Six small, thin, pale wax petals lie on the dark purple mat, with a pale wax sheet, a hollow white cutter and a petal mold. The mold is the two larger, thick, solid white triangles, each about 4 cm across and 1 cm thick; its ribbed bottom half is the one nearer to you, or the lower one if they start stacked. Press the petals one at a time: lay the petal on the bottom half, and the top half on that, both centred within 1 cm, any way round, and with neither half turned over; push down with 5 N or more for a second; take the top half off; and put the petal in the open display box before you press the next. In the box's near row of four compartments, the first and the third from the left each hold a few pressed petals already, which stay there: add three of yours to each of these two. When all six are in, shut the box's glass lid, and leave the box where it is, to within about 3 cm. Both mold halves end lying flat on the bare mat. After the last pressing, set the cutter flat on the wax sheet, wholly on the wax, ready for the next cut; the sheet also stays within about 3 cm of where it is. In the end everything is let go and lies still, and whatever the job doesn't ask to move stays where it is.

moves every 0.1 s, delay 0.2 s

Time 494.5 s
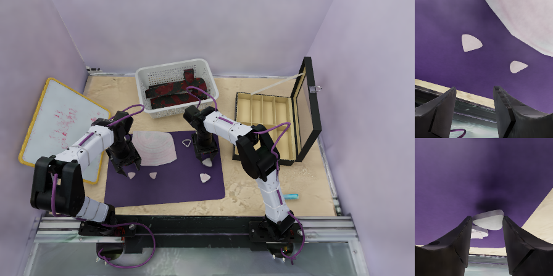C561 R508743357501600498597499524038 L435732338500600498583501556044

R503507501
R505508500
R506508499
R506507498
R505505498
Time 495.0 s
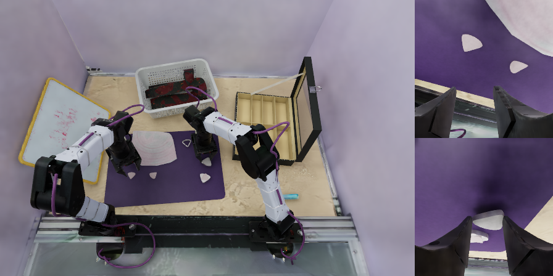C561 R507744358500600500597500526038 L435732338500600498583501556044

R505504498499502498517
R506504498499502498517
R506504498499502498515
R505503498
R503502499
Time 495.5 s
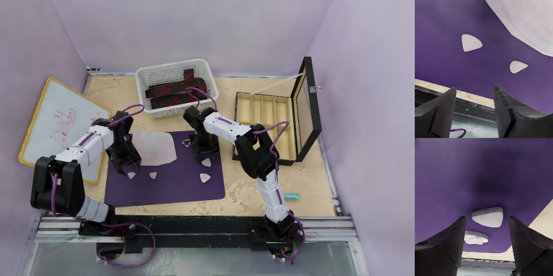C561 R507744358500600499597500526053 L435732338500600498583501556044

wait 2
R501494499
R501488499
R500482500
R499476501
R497470499501499501500
R495465498503497501500
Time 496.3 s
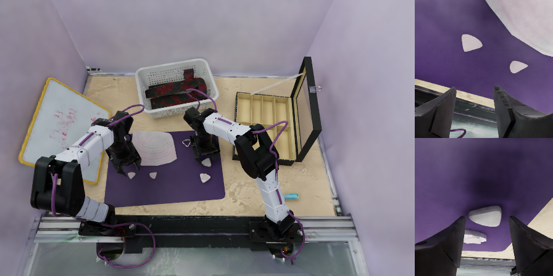C561 R508745356502600497597499526053 L435732338500600498583501556044

R494469482503495501500
R492471468504493501500
R489477457505492502480
R489485454505492501480
R490494470505494502485
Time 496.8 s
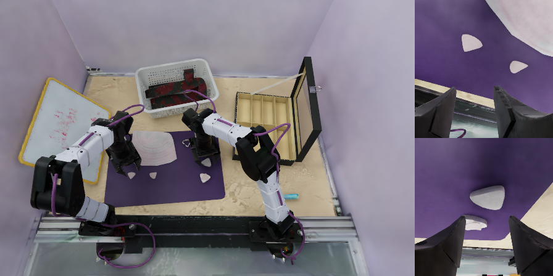C561 R508741350505600495595497530051 L435732338500600498583501556044

R492499484506496502500
R494497498506498502500
R495493503506499503500
R494488506506500503500
R495488505506500503500
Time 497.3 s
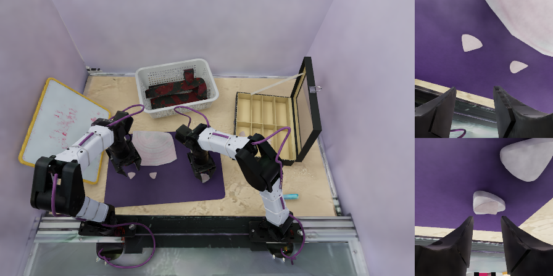C561 R507742337507600495593496537034 L435732338500600498583501556044

R496487504505500503500
R496487504505499503500
R496488503504499502500
R498492502503500502500
R499497501
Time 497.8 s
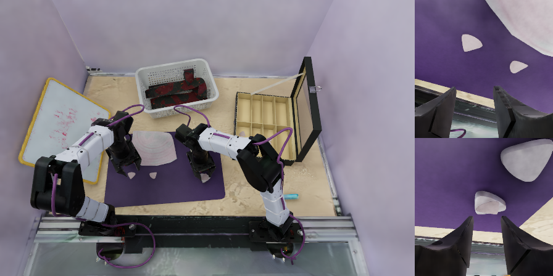C561 R506741338505600498593496537034 L435732338500600498583501556044

hold
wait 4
R501506501500502499500
R501510502500504500500
R501512502500506500500
R501513502499505500500
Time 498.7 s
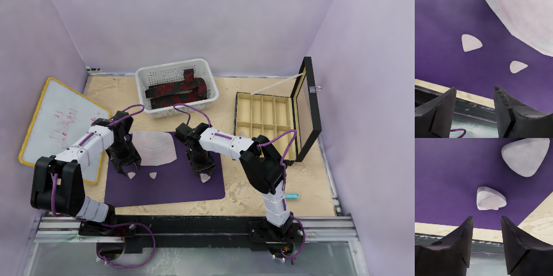C561 R506739338504600500593497537034 L436732338500600498583501556044

R499513502499503500500
R499511502
R500510501
R501509500
R502509500
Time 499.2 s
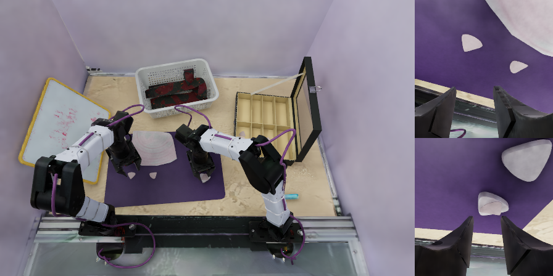C561 R505741338503600501594497534034 L436732338500600498583501556044

R502509500
R502509500
R502509499
R502507499
R501507500
R500507500
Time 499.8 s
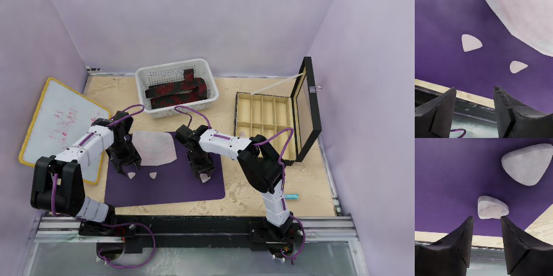C561 R505743338504600500594497534034 L436732338500600498583501556044

R500506499
R500504499
R499503499
R499503499
R499503499
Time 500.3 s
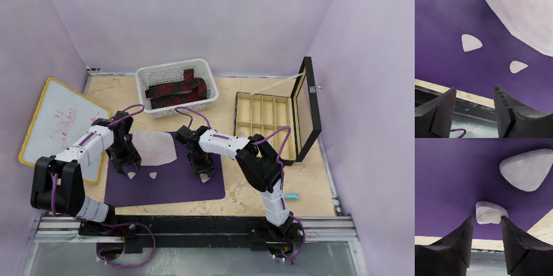C561 R506744338504600500594496533034 L436732338500600498583501556044

R499503499
R499503499
R499502499
R500502499
R500503499500500500494
R500502499500500500494
R500502499500500500488
R499502499500500500488
R499502499500500500494
R499503499500500500488
R499503499500499500488
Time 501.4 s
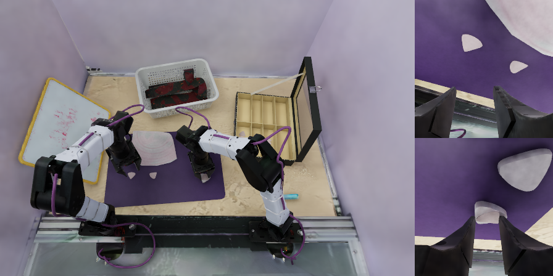C561 R506744339504600500594496533028 L436732338500600498583501556044

R499503499500499500494
R499503499500499500494
R499496499500500500494 L497505502
R499490499500499500504 L495510504
R499483499 L491520506
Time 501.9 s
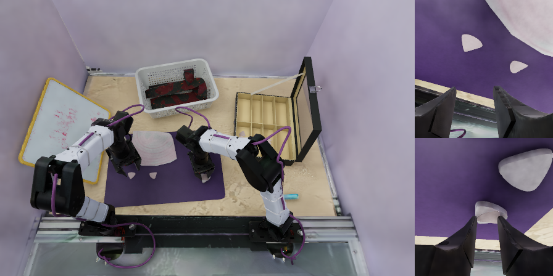C561 R506744339504600499594496533026 L436732338500600498583501556044

R499477499 L487530507500501499500
R499467501500495501500 L489533505
R500457502500491501500 L492530505
R507448510501484502500 L498519505502503499500
R517442515501478502500 L499512505502502499500
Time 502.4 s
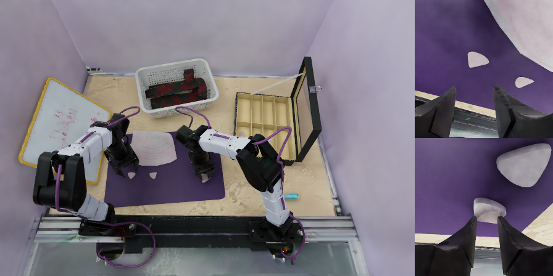C561 R506743338505600498594496533026 L432738339500600498581502558044

R536448525501474503500 L499507502
R549454533501471503500 L499506500
R558464539501469503500 L499505499
R561472540501466502500 L499505498
R560477540501464502500 L499505498
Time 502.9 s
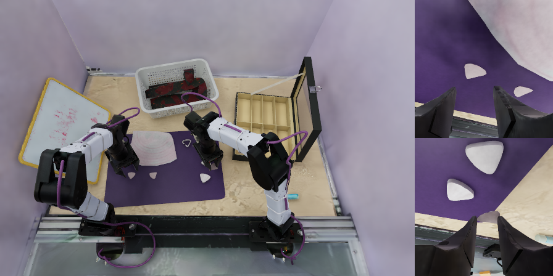C561 R516732347505600498586497552026 L432741341500600500582500557044

R559478539501463503500 L500504498
R559478540502463503500 L500503498
R559478541502463503500
R557477543502463504500
R555477546502463504500
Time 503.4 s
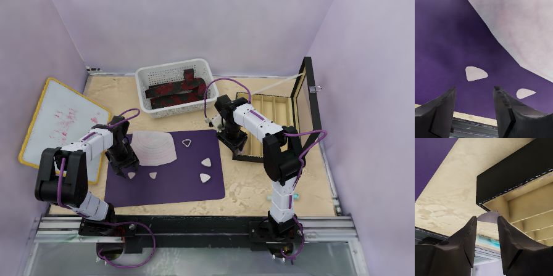C561 R542731363505600497565499576026 L432742341501600499583500556044

R554481546502464503500
R554487544500464502500
R548493537498466502500
R541494533498468502500
R524495522499472502500
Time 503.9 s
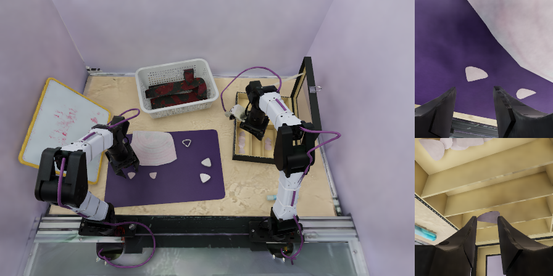C561 R566729381503600500537499593026 L432742341501600499583500556044

R510495512499476502500
R499492505500483503500
R495490504501488503500
R494490502501493502500
R494489502501495502500
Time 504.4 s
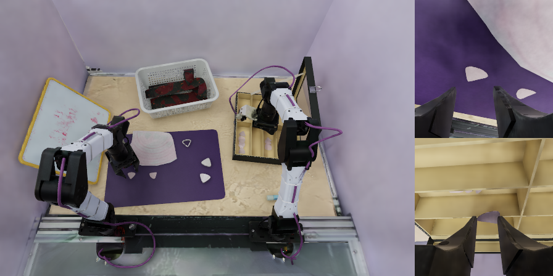C561 R576731388503600498515502599026 L432742341501600499583500556044

R494490501501496502500
R495490501501496502500
R495490501501497502500
R496490501
R497490501
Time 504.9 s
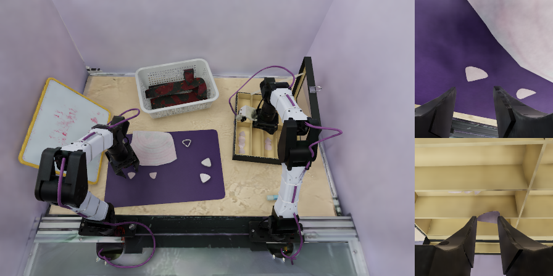C561 R576731388502600498511502599026 L432742341501600499583500556044

R498491502
R499493500
R499495500
R499495501
R499496501
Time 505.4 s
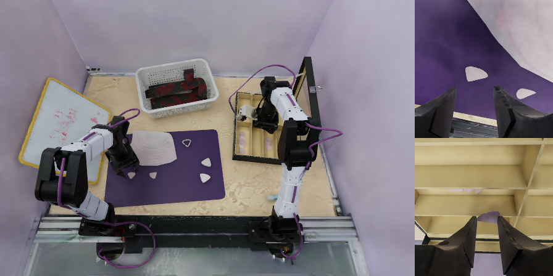C561 R575730388501600497509502600026 L432742341501600499583500556044

R500496501
R500497501
hold
hold
hold
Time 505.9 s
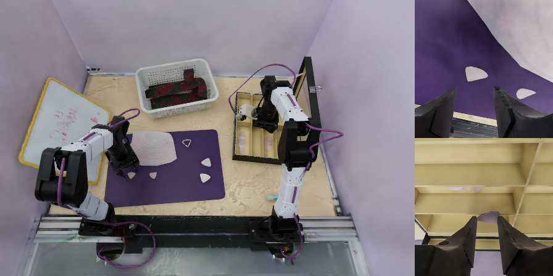C561 R575728388501600499509501600026 L432742341501600499583500556044

hold
R501508501 L500505500500501500500
R501514501 L501510500500503500500
R501520501 L501512500
R501526500 L501512502
R501530498 L501507504
R501531498 L501504505503502499500
R501531498 L501502505
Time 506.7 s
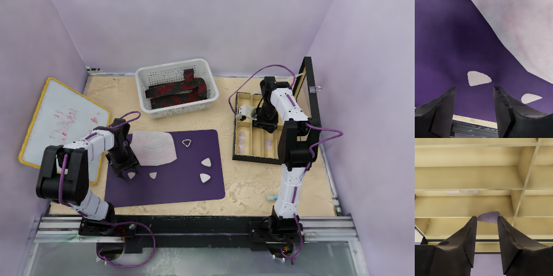C561 R575730389501600500509500600026 L431745339500600497583501556044

R501531497 L500501504
R501528496497500499500 L501500504
R501528496496500499500 L501500504
R501528495496500499500 L501500504
R501527494495500499500 L501500503
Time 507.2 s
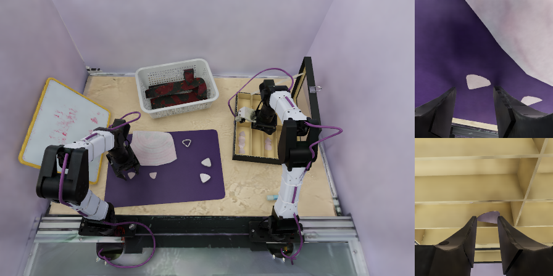C561 R575734390500600502509498600026 L432746340501600499583500555044

R501527492494500499500
R501525492494500499500 L500503501
R502525492494500499500 L500506500
R502525492494500499500 L500509500
R502525492494500499500 L500508499
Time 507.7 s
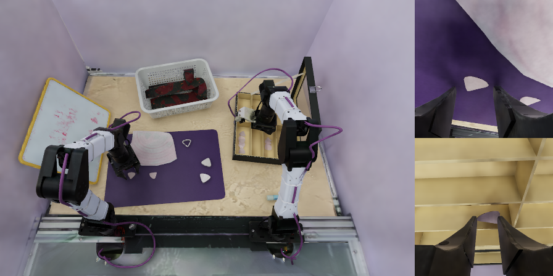C561 R575735390500600503509497600026 L432746341501600500584499554044

R501522492495500499500 L500505499
R501514495497500500500 L500505499
R501503499 L500505499
L500505499
L500505499
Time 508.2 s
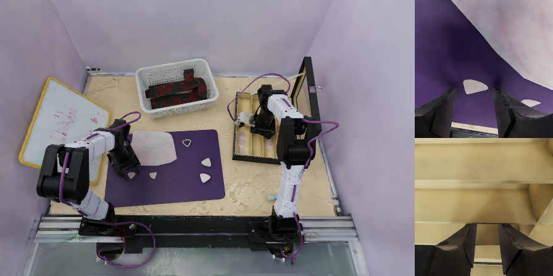C561 R575741388501600498509502600026 L432747341501600500584499554044

L500505499
L500504499
L500505499
R500500501500500500514 L500505499499499500494
R499500500500500500508 L500505499499499500494
R499499500500500501506 L500504499499499500488
L501504500499499500488
L502504500500499500488
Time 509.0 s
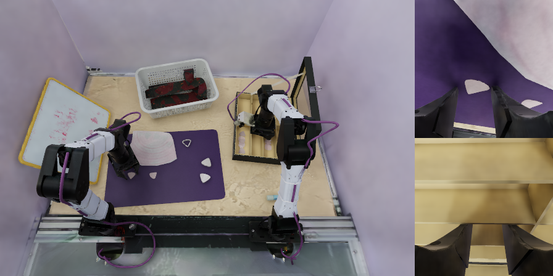C561 R575741388502600498509502600035 L431747340501600500584500554038

L501504500500499500488
L501504500500499500488
L500504500499498500488
L500504500500498500494
L500504500500498500494
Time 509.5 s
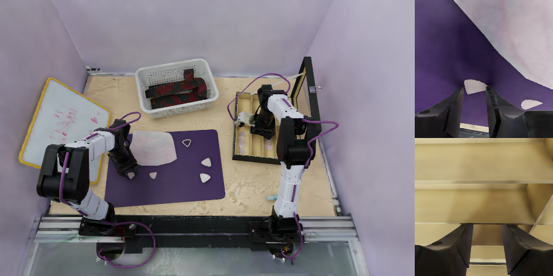C561 R575741388501600499509501600034 L431747340501600500584499554026

L501498500499499500494
L501491500499499500504
R499492500 L501485500
R500486500 L501478501
R500479501 L511473502500501500500
R500473501 L520469502501503500500
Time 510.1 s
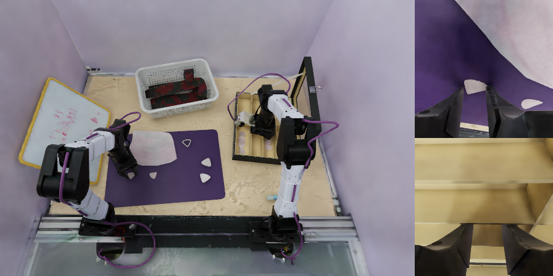C561 R575741388501600498509501600034 L431746340501600499584500554026

R501468503 L541473499501505500500
R503466503502500497500 L557478496500505501500
R504465502502500497500 L568483495499504501500
R505464502502500497500 L572487496499502501500
R502468501503505497500 L571491497498500502500
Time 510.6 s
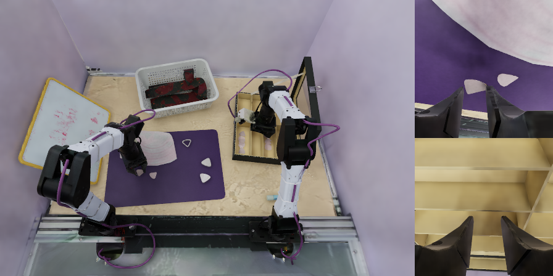C561 R574736388498600496509504600034 L445740341502600501589498545026

R499472500503509497500 L571492497499500502500
R484478496503516496500 L571491497499500502500
R469479493503522496500 L571490497499501502500
R455480492504525496527 L570490496499501503500
R450482491504528496527 L569490495499502503500
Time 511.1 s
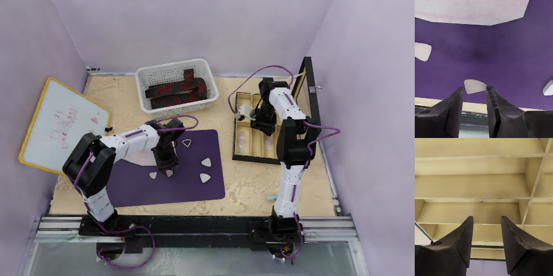C561 R572732387498600495516506599034 L475738340502600500594498535026

R449484491504530496520 L564493494499502503500
R449485490504532496500 L558495493499502504500
R457488492504531496500 L539501494499501504500
R465492493503530496500 L524506494499501505500
R481496497502526496500 L506504494499500505500
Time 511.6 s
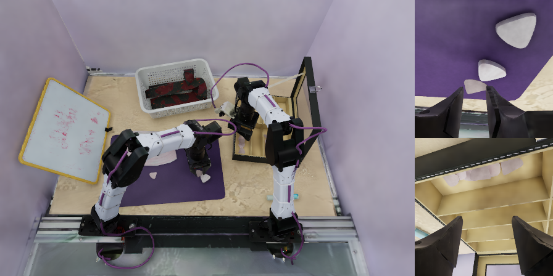C561 R550729382498600496540504591061 L504738341503600500596497527026

R493498501501522496500 L500499497499499504500
R500499503501516496500 L499494498
R503498504502510496500 L500492499
R504497505502507496500 L500492499
R504496505503505497500 L500492499
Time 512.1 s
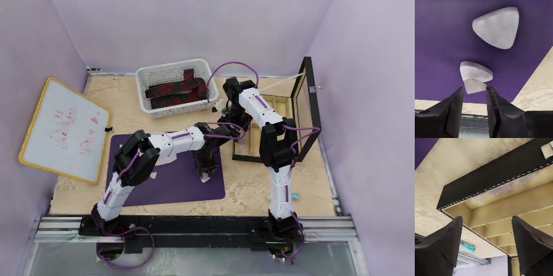C561 R542728379498600496560504580061 L507741340500600498597500526026

R504496506503504497500 L500494499
R504497506503503497500 L499497499
R504497505502501497500 L498499499
R503499504502501497500
R503500501
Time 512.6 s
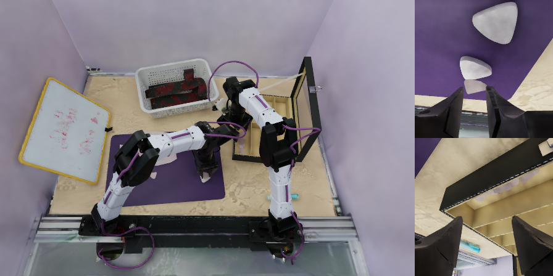C561 R542728380498600497564503577061 L508739339500600498596501527026

R503502500
R501502499
R501502499
R500502499
R500502499
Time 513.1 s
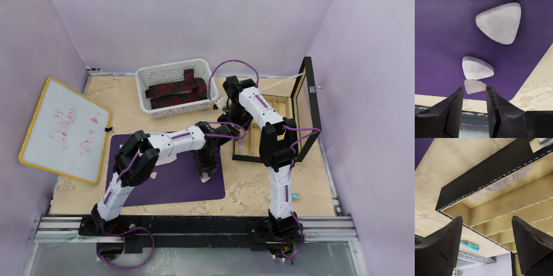C561 R543727381501600499565500576061 L507739339498600498596502527026

hold
R500502499
hold
hold
hold
R500502498
R500501498
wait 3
L500504500
L499508500
L499511499
L497514499
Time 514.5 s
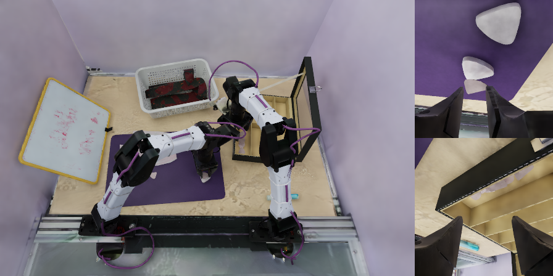C561 R543727380501600499565500576061 L507739339499600499596502527026

L496515497
L495514497
L495512497
L495512497
L495511497
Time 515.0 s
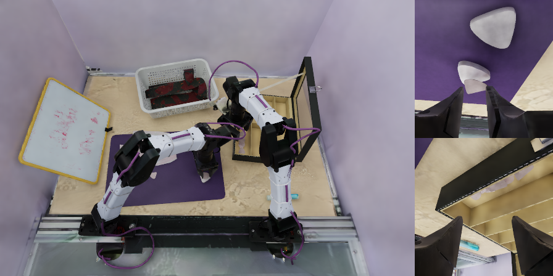C561 R543727380501600499565500576061 L508741340500600500596500527026

L494510497498500503500
L494510496498500503500
L494510496498500503500
L494510496498500503514
L495509497499500502512
L497505499499500501510
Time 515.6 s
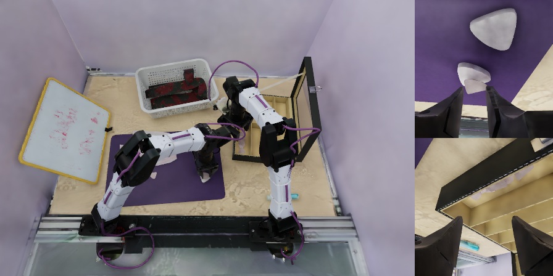C561 R543727380501600499565500576061 L508742340500600500596500527027

hold
L501498501
L502498501
L501493501
L501487501
L502482501
L502477502
L497473502501503499500
